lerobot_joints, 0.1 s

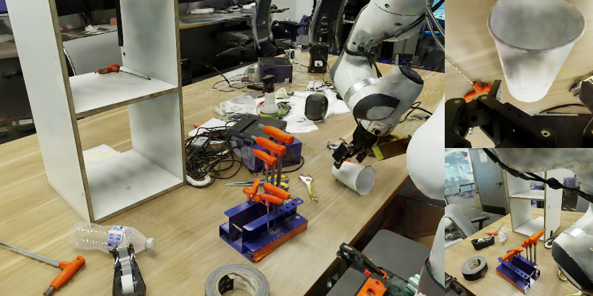R joints -40 31 -5 -124 79 166 -102, 400 -439 69, 39 -11 -91, 32 95 2, 83. Camera -33 558 634, 62 -65 -45, -72 -69 0
{"j1.pos": -40.5, "j2.pos": 31.0, "j3.pos": -4.6, "j4.pos": -123.7, "j5.pos": 79.4, "j6.pos": 165.9, "j7.pos": -101.9, "grip.pos": 100}

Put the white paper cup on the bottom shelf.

{"j1.pos": -40.8, "j2.pos": 35.0, "j3.pos": -4.0, "j4.pos": -120.1, "j5.pos": 80.9, "j6.pos": 167.3, "j7.pos": -103.2, "grip.pos": 100}
